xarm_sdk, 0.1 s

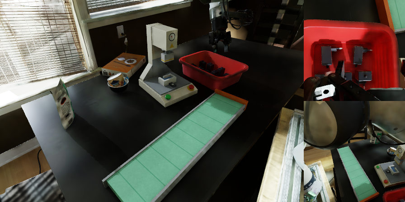R 448 -415 188, -34 30 -89, 34 93 18, 88. Camera 191 502 535, 51 -63 -59, -80 -60 -4
arm.set_servo_cartesian([447.9, -414.7, 188.4, 168.8, -24.5, 164.7])
arm.set_gripper_position(847)

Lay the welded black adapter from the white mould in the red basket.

arm.set_servo_cartesian([449.4, -416.4, 187.3, 169.0, -24.6, 164.5])
arm.set_gripper_position(844)
